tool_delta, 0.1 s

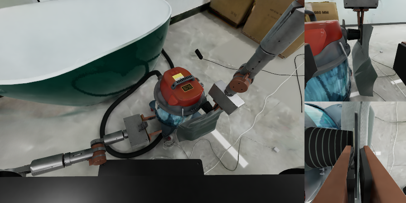R 339 669 352, 0 100 0, 51 0 -86, 4. L 23 671 260, 94 5 34, 34 0 -94, 71. Base. Camera 1089, 1 86 50, 100 -1 0

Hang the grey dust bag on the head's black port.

R500498501500500500496 L500500500500500500501 B500500500
